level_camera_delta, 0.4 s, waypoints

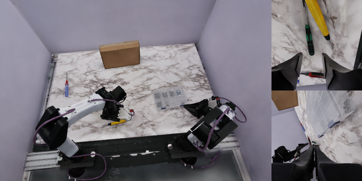R 284 846 358, -57 45 69, 26 89 -38, 0. L -168 875 317, 7 100 -3, -18 -2 -98, 40. Camera 949, -1 88 48, 100 2 0

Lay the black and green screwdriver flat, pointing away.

R512500502500503498500 L476505512502494509501
